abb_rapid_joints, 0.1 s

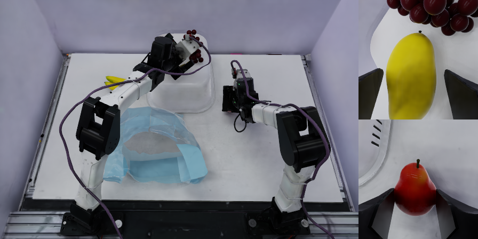R joints 14 110 61 8 3 9, 462 -192 47, 74 14 -66, 10 -99 -9, 57. L joints -27 126 107 -5 -2 34, 579 42 192, 82 -38 -42, -56 -64 -52, 83. Camera -168 12 974, 51 1 -86, 0 -100 -1
T_ROB_R: MoveAbsJ [13.9,110.1,60.6,7.7,2.7,9.2], vmax, fine, tool0;
T_ROB_R: g_MoveTo 56.7;
T_ROB_L: MoveAbsJ [-27.0,126.2,106.5,-5.3,-1.8,34.4], vmax, fine, tool0;
T_ROB_L: g_MoveTo 83.4;

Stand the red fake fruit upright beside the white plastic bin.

T_ROB_R: MoveAbsJ [10.3,118.7,60.0,34.7,0.7,2.7], vmax, fine, tool0;
T_ROB_R: g_MoveTo 16.3;
T_ROB_L: MoveAbsJ [-26.8,125.9,106.3,-5.0,-1.4,34.5], vmax, fine, tool0;
T_ROB_L: g_MoveTo 84.5;
